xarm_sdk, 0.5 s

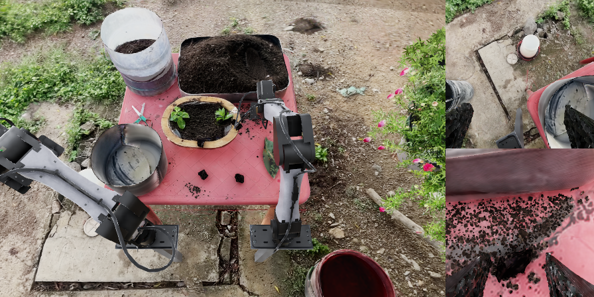R 504 -191 34, 52 -1 -85, -6 -100 -2, 57. L 128 466 312, 24 44 -87, 88 -48 0, 94. Camera -164 -36 962, 47 1 -88, 0 -100 -1
right.set_servo_cartesian([503.8, -190.5, 34.0, -178.4, -31.6, -4.5])
right.set_gripper_position(515)
left.set_servo_cartesian([127.7, 466.4, 312.0, -179.9, -29.8, 61.3])
left.set_gripper_position(850)

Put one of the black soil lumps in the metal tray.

right.set_servo_cartesian([500.7, -190.2, 17.4, -180.4, -28.8, -5.3])
right.set_gripper_position(404)
left.set_servo_cartesian([127.7, 466.4, 312.0, -179.9, -29.7, 61.3])
